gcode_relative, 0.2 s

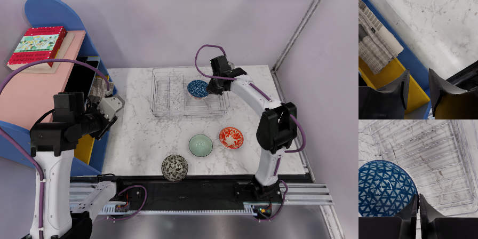R 463 -121 146, 59 7 -80, -33 -89 -31, 4. L 196 301 291, 62 -17 -76, -61 -71 -34, 29. Camera -112 13 858, 50 3 -87, 0 -100 -3

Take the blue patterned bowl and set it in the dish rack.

T1 G91 G1 X-0.1 Y-0.2 Z-0.7 A0.1 B-0.1 C0.1 S0.0
T2 G91 G1 X-0.3 Y0.4 Z-0.2 A-0.1 B-0.2 C-0.1 S29.6
